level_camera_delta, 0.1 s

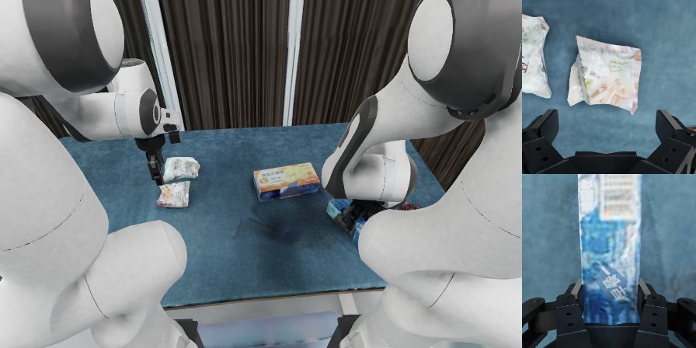R 274 700 513, 2 100 -4, -88 0 -48, 42. L -293 613 630, -2 100 0, 24 1 -97, 85. Camera 749, 0 70 71, 100 0 0

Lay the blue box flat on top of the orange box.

R501498498500500500501 L502495499500500498499
